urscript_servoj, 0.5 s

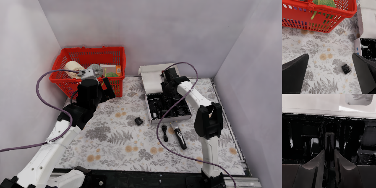R joints 20 129 116 -48 2 6, 497 -133 90, 46 12 -88, 23 -97 -1, 18. L joints -20 68 71 -29 -19 -27, 356 222 302, 91 3 -41, 15 -95 28, 85. Camera -86 41 858, 62 -1 -79, 2 -100 2
servoj([0.3496, 2.2577, 2.0188, -0.8331, 0.0308, 0.0984]) # right
rq_move(201) # right
servoj([-0.3432, 1.1918, 1.2431, -0.5036, -0.3243, -0.4667]) # left
rq_move(0) # left

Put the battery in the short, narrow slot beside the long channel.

servoj([0.3540, 2.2481, 2.0019, -0.7767, 0.0714, 0.1480]) # right
rq_move(255) # right
